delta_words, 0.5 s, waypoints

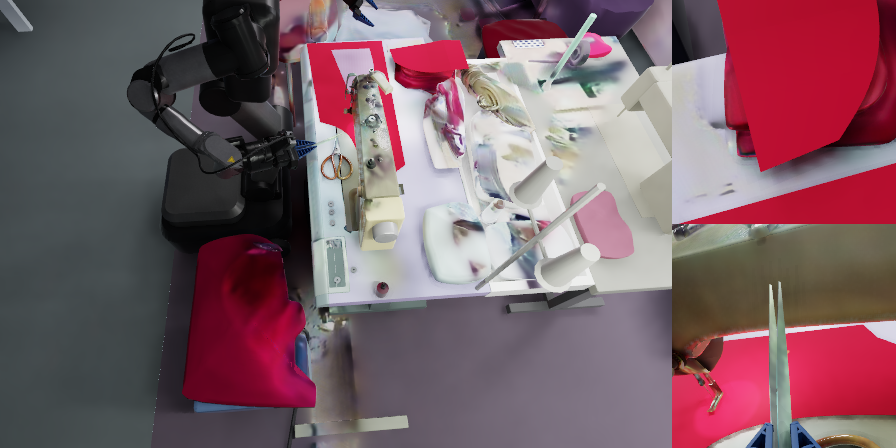R -62 973 758, 86 26 45, 37 31 -88, 7. L 161 974 1405, 77 62 -14, -18 1 -98, 101. Camera 1175, 1 90 44, 100 -1 0

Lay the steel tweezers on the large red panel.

R right 20 up 54 away 134 tipnear 2 ccw 39 tipright 21 close 7 L right 16 down 9 near 1 tipaway 6 cw 5 tipright 1
